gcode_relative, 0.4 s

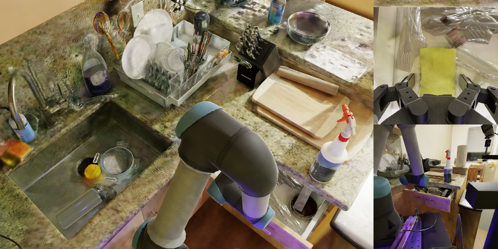R 456 -187 58, 28 -20 -94, -58 -81 0, 81. Camera -217 -4 1247, 62 6 -78, 10 -100 0

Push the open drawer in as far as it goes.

G91 G1 X-4.3 Y3.5 Z22.5 A0.0 B0.0 C0.0 S80.6
